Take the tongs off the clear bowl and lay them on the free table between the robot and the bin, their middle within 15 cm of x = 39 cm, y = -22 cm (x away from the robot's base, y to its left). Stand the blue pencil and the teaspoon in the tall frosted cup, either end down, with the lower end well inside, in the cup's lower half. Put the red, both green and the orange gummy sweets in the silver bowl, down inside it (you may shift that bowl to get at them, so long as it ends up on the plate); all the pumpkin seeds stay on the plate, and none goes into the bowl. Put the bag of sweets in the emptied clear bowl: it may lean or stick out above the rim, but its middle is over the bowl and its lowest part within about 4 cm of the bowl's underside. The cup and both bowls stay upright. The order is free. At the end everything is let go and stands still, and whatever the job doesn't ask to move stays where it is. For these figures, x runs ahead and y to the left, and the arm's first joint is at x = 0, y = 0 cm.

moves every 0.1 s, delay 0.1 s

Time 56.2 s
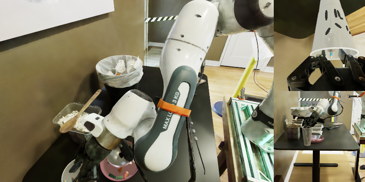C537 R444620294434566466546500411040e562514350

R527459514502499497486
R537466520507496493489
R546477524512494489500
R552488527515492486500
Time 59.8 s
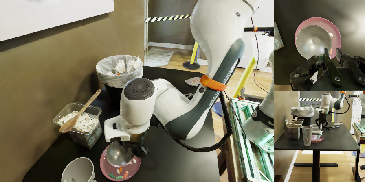C537 R488633321486599510583517447026e580493341

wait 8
R502510500497500503500
R502521501494500506500
R502532501494500507500
R503539501495500505500
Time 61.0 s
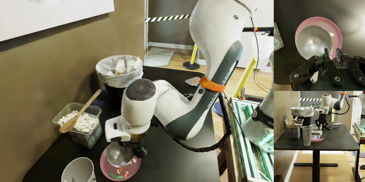C537 R488635321483598508583518447026e579494341

R502535500496500503500
R499528497497500503500
R497516495498500503500
R495508495498500503500
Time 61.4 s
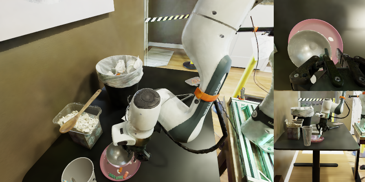C537 R490645323482598506582518447026e575498341

R494503495498500503500
R493501496498500503500
R493502497
R494503497
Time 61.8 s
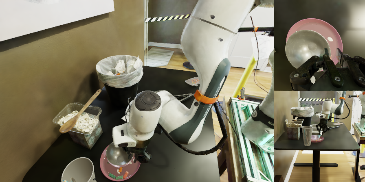C537 R489646322481598505582519446026e574499341

R496504498
R497504498
R498503499500500501474
R498502499500500501474
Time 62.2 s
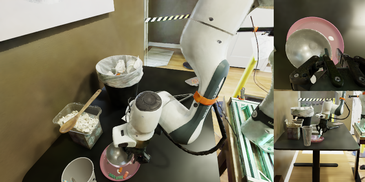C537 R489647322480598505582519446024e573499340

R498501499500500501478
R498501499500500500488
hold
hold
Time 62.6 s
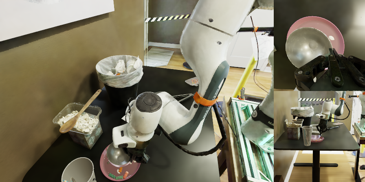C537 R488647321480598505582520446004e573500340

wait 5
R501495500
R501490500
R498488505501500498496
R496486511502500497496
R493487517503500496496
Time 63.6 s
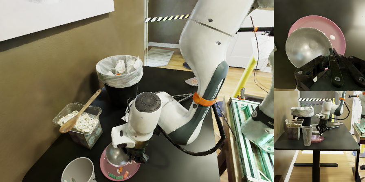C537 R487647322480598506582520446004e573500340

R493489519503500495496
R494491518503500495496
R496493512501500495496
R498497507500499496496
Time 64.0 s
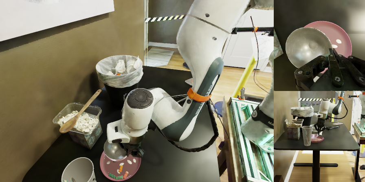C537 R485645327482598509582520447004e573500342

R500502503500499496496
R501504502500499497496
R501506501
R501506500
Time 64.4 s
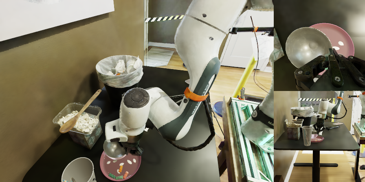C537 R484646329484598510583519447004e572501342

R501505500
R500502501
hold
hold
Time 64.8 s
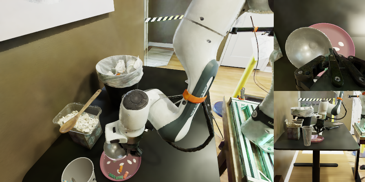C537 R484647329484598510583519447004e571502342

hold
hold
hold
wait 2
R502501500
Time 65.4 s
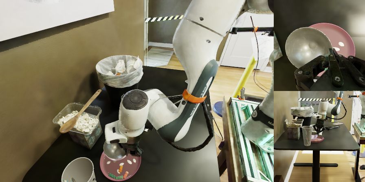C537 R484647329484598510583519448004e571502342

R502501500
R502501500
R502501500
R502501500
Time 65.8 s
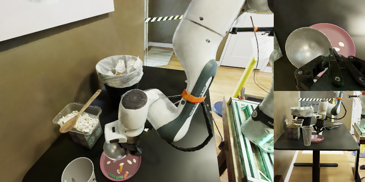C537 R484647329485598510583518448004e571502342

R502501499
R502501499
R502501499
R502501499500500499519
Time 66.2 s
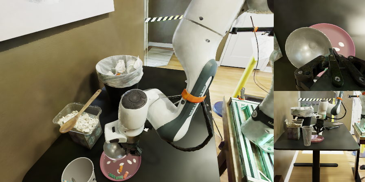C537 R484647329485598510583518448004e571502343

R502501499500500500519
R500500499499500500517
R498498499499500501508
R496495500
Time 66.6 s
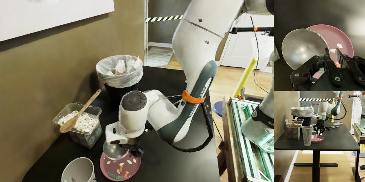C537 R485649329487599510583516447023e570502343

R496495500
R496495500
R498496499
R499496499
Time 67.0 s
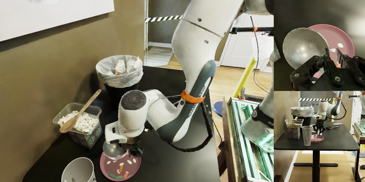C537 R484649329486599510583517447023e570502343

R499497499
R500497500
R500485500
R501474500
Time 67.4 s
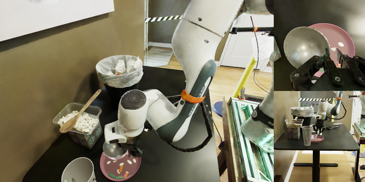C537 R484648329486599509583517447023e571502343

R501468495501495498500
R502467491503490494500
R503477485504484491500
R500487481505480489500
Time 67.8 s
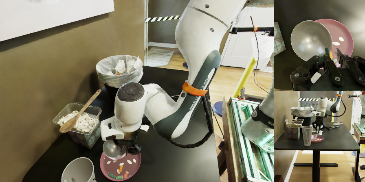C537 R482640326486599508587516453023e573499344

R496496478505478488500
R493502477505477487500
R491507478505478487500
R489512480504480488500
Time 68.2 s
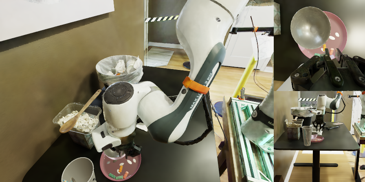C537 R482635318494599511597508478023e573499343

R490513486503485491500
R490515489502491494500
R492516492502496496500
R493515494502498497500
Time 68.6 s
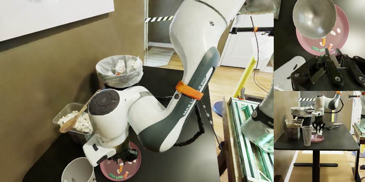C537 R480636314498599511600503490023e570503342

R494514494503499497500
R495513493503499497500
R495512493503500498500
R495512494503500498500
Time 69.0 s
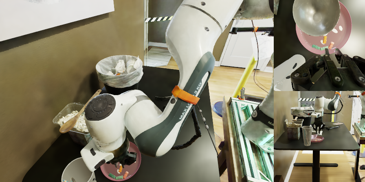C537 R479638312499599510600501492023e568505342

R496510497503500498500
R497509499504500498500
R498508501504500498500
R498507501504500498500
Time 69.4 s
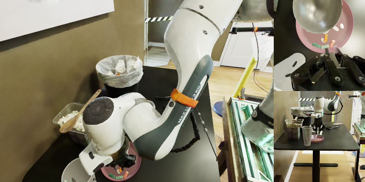C537 R478639310500599510600501493023e567506341

R498507502504500499500
R498507502503501499500
R498506502503501499500
R498505503
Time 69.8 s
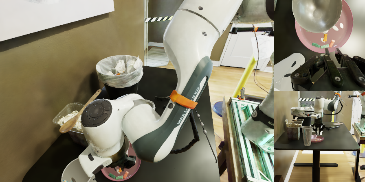C537 R478640310501599511600499493023e567507341

R497503503
R498501503
R499500502
hold
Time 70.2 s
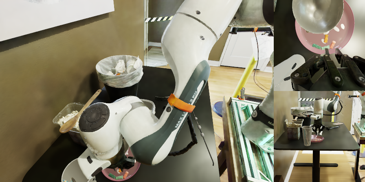C537 R477642310501599513600500492023e566509340

hold
hold
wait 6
R501509506499502501500
R500519512499504503500
